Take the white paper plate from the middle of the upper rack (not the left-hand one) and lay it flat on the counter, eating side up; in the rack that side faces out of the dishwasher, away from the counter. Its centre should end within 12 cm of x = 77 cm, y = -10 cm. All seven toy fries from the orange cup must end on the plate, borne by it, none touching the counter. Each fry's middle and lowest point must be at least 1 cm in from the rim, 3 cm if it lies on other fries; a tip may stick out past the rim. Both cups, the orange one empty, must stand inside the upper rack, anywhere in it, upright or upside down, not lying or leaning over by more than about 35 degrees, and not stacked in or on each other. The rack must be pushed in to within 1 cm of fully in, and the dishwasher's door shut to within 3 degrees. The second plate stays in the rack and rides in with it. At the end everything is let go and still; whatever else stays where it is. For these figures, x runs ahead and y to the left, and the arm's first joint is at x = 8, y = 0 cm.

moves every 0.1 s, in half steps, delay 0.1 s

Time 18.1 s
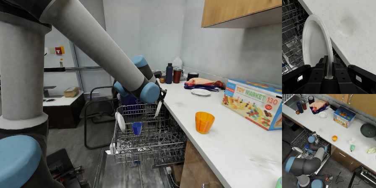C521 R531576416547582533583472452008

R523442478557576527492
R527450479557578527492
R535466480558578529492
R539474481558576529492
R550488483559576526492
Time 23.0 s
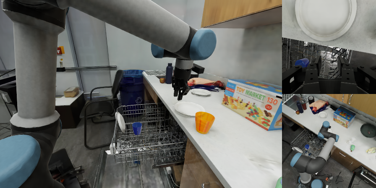C521 R549561396498599515535515408031

R542496450452406514524
R548500447452406516513
R549504445452406514524
R549504445452406514513
R546504449456412514521
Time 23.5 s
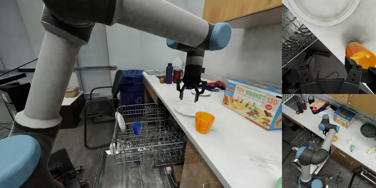C521 R559561383490595472588495454062

R543502454460420513510
R535500466468436512515
R528500473473446509507
R518500485483466505508
R510500490489476504500
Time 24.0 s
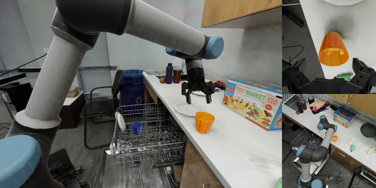C521 R568562374505584446600499507083

R504498497496490501500
R500500500498494500500
hold
R498496502
R498494502
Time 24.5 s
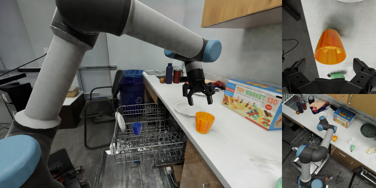C521 R569562373508582443599500514085

R498496502
R498496502
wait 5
R503508491
R507518485
R509540470
R509554460
R508566452
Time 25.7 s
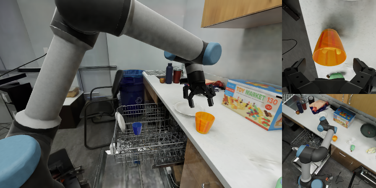C521 R570566370509582443599500514085

R508566452
R507554460
R505544469
R503524483500500502460
R500516490500500502460
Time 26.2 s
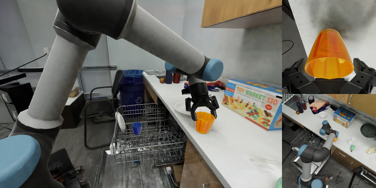C521 R571576362509582443599499514085

R501510494498502502460
R501510494498502500460
R501508496500502500460
R502508498500500500460
R500504498500500502460
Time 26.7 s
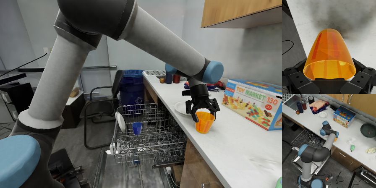C521 R571578362508582443599500514072

hold
hold
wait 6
R500488502
R499476504
R499450516504500499490
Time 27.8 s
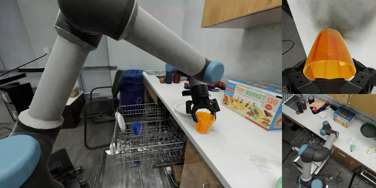C521 R571577361508582443599501514072

R499430531508498501490
R499434565521494504490
R499450589532490507490
R497478624546484510490
R498492640555482513490
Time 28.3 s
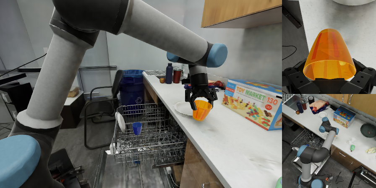C521 R570568373506589455598503518072

R498504653559480514490
R498506653560482516490
R496508651559482514490
R496508651560482516490
R496512631562484516490
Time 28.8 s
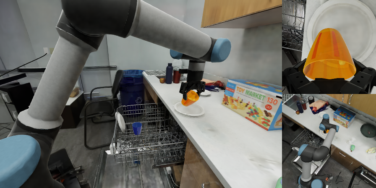C521 R569569402498600495595504531072

R499516610562486520490
R498524573567492523490
R498530549568496527490
R498532523568500527490
R498532513566500527490
